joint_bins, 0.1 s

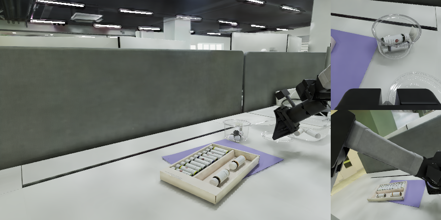R joints -39 131 85 -7 -41 -39, 454 -254 43, 77 22 -60, 26 -97 -3, 0. Camera 56 535 330, 80 -56 -21, -57 -82 -3

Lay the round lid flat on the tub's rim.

129 127 136 120 128 129 0
